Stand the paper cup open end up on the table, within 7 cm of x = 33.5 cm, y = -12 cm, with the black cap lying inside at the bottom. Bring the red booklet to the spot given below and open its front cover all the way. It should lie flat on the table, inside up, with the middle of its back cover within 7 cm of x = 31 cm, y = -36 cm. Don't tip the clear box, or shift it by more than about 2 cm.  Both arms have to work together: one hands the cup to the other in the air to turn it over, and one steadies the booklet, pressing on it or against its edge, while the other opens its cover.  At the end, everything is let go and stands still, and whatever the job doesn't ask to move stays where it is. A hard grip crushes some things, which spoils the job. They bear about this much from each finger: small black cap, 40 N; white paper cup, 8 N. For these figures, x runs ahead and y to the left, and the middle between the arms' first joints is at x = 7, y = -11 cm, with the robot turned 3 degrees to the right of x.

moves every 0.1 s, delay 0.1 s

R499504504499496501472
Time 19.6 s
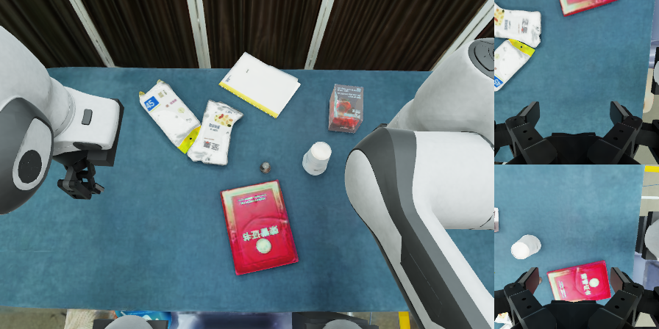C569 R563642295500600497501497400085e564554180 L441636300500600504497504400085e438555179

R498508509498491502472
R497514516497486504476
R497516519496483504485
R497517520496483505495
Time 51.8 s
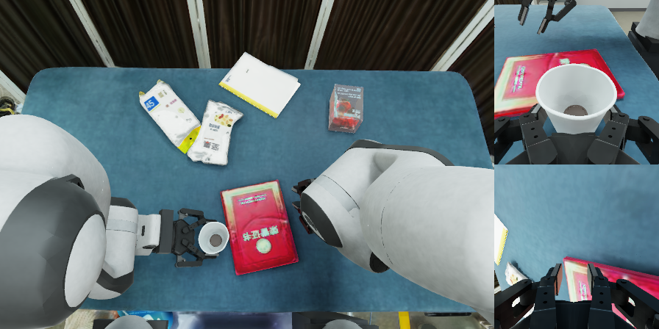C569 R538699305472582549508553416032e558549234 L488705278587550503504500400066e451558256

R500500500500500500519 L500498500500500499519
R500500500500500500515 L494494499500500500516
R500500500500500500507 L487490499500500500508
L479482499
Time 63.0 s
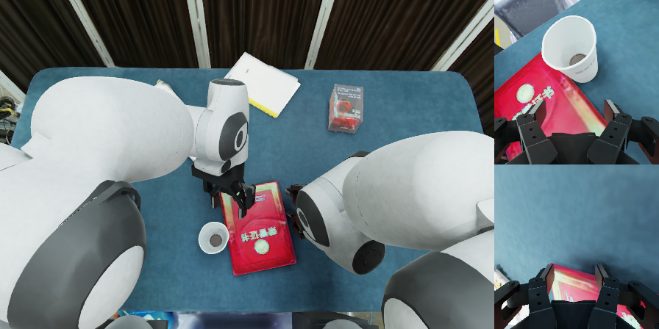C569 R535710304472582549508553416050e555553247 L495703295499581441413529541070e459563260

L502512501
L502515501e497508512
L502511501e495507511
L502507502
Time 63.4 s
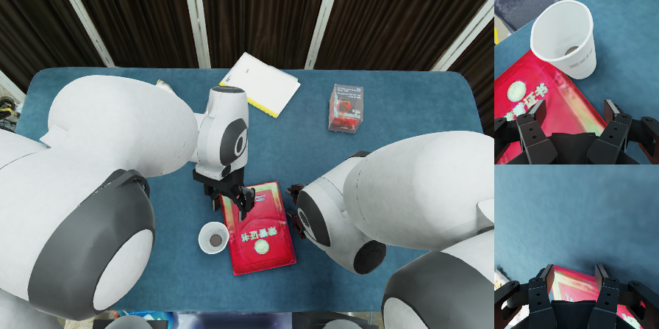C569 R535710304472582549509553416050e555553247 L495708294499581441414529541070e460565264

L502506502
L504507500
L504506501
L505503502
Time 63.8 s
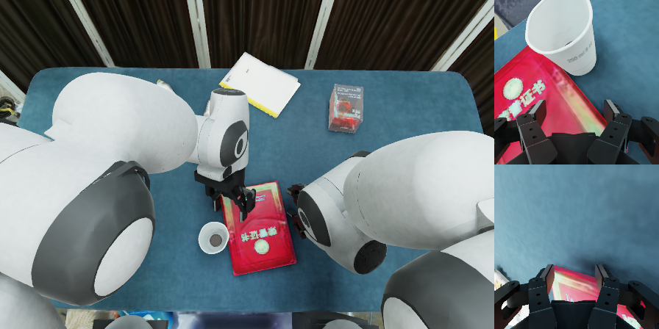C569 R535710304472582549509553416050e555553247 L495711294499581441414529541070e459567266

Re494500499 L506501502
Re493500498 L507501502
R498500499 L504501501e496502504
L503501501e495502504
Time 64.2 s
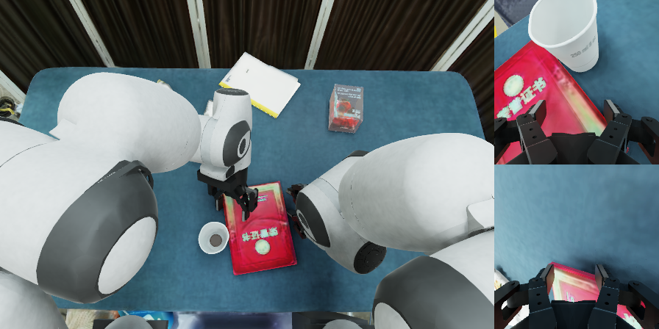C569 R535710304472582549509553416050e553553247 L497711295499581441414529541070e459567266

L503501501
L502501501
L502501500
L502501500
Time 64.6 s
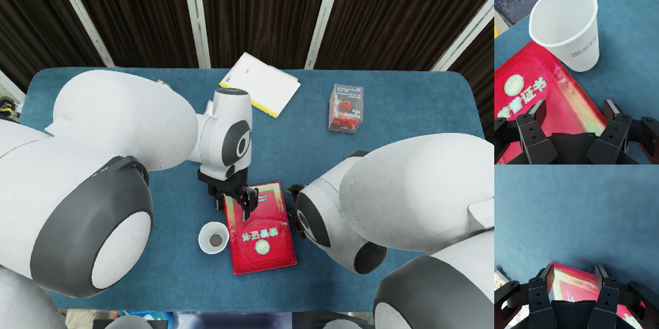C569 R535710304472582549509553416050e554553247 L497711295499581441414529541070e458568267

L502501500
hold
hold
hold
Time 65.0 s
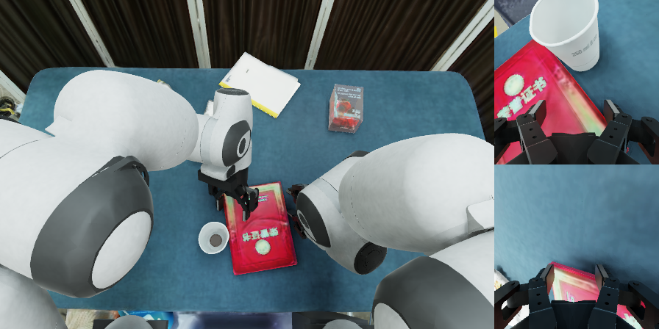C569 R536710304472582549509553416050e553553247 L497711295500581441414529541070e458568267

L502500501
L503500501
L503497501
L502495500
L502490500
L502486499
L503483499502497499500
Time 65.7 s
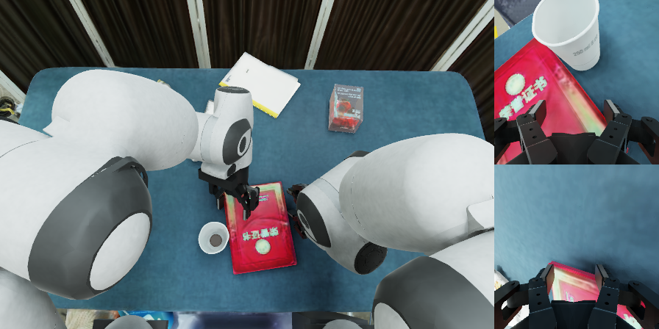C569 R536710304472582549508553416050e553553247 L498709296499581441414529541070e458567266

L504484499504495499500
L505483499505494498500
L506481499505493497500
L508481500505491495500
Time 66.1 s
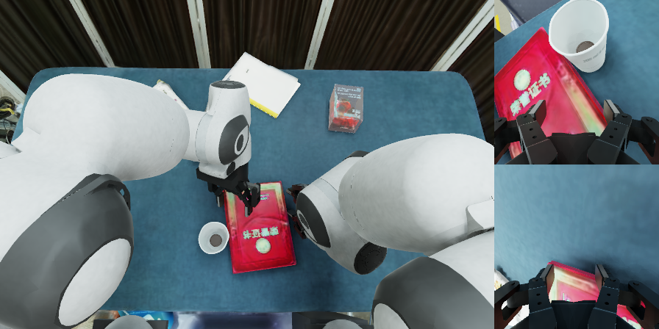C569 R535710304472582549509553416050e553553246 L499703297504584446411528536070e456562260

L509481500505491495500
L510481499505491494500
L511480500505490494500
L511481500505490493500
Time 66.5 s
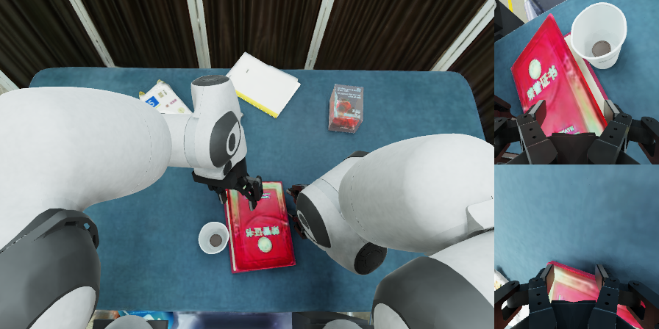C569 R536710304472582549509553416050e553553246 L502695298517587454409532526070e453556252

L511482500504490493500
L512483501504490493500
L513483501505490493500
L514483500506490493500
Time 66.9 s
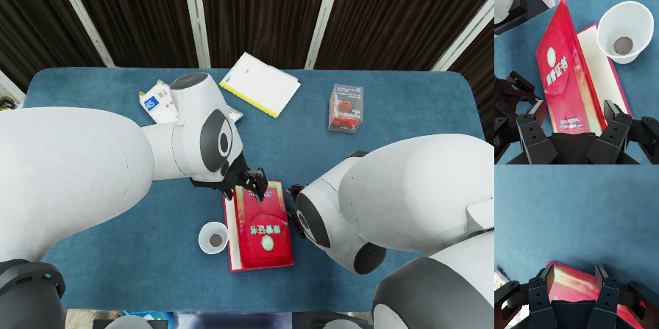C569 R534710305471582550508554416050e553553246 L508687300534588466409540513070e450552242

R504501498 L511484501506489493500
R505501499 L505490500503493496500
R503501500 L500497498
L498501499
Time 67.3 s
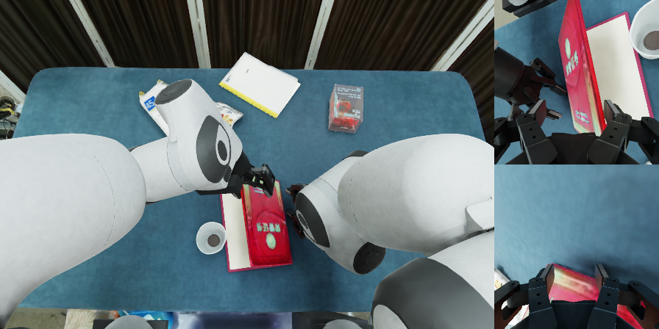C569 R535710304472582549508553416050e553553246 L511682300542587474411545506070e449549236

L498500500
L498499500
L498499500
hold
hold
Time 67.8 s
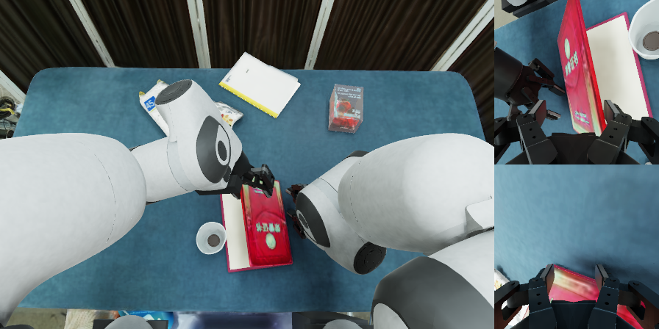C569 R535710304472582549509553416050e553553247 L511683300542587474411544506070e449550236

hold
hold
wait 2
R501500500 L503499501501498501500
R502500500 L507498502502496501500
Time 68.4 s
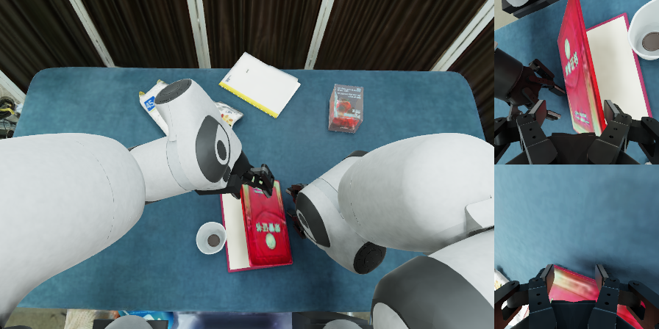C569 R535710304472582549509553416050e553554247 L511682300542587474411544506070e449549235

R503500500 L513496503503494503500
R503500500 L516496504503492504500
R502500500 L516495507499493507500
R501500500 L513495509494494508500
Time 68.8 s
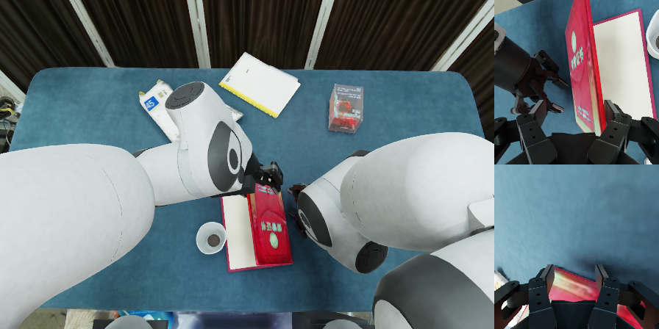C569 R536710304472582549509553416050e554554247 L516681302539590481408540498070e450549234

R501500500 L510495511493496507500
L506498508496498504500
L505499503497498503500
L505499503497498503500
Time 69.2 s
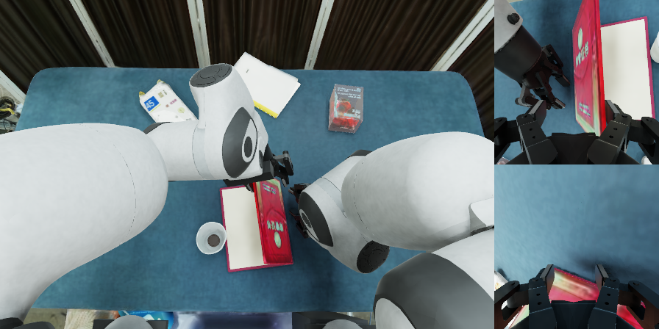C569 R537710305472582549509553416050e554554247 L519679305533591476406531490070e452551238

L507498505496498504500
L507498506496498504500
L506498506497498504500
L506498505497498504500
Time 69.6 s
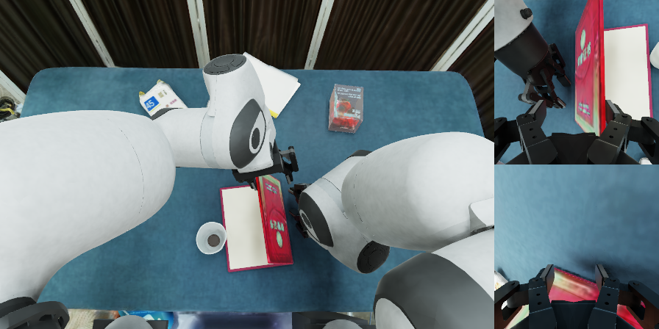C569 R537710305472582549509553416050e554554247 L521678306529592472404526486070e453552241

Re495500498 L504500503498499502500
Re495500498 L503501502
hold
hold
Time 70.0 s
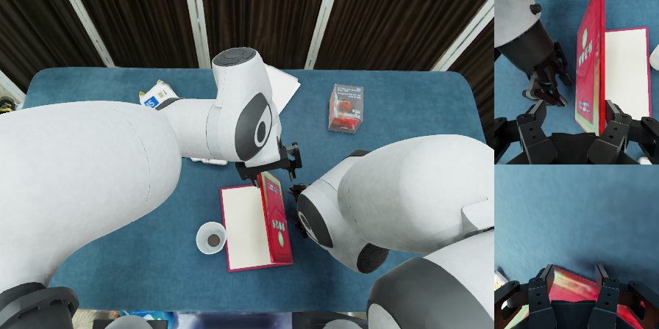C569 R536710304472582549509553416050e552554246 L522677307526592470404522484070e453552243

R503500501
hold
hold
hold
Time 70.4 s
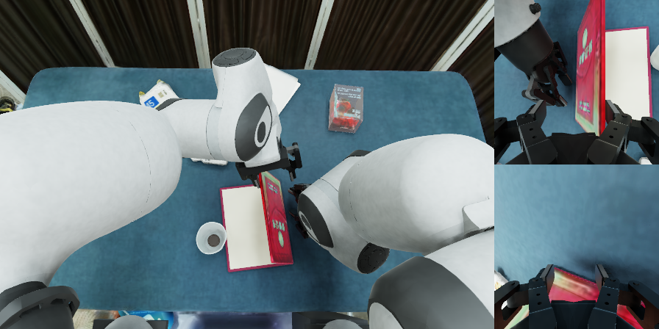C569 R537710304472582549509553416050e553554246 L523677307527592470404523484070e453552243

hold
hold
hold
hold
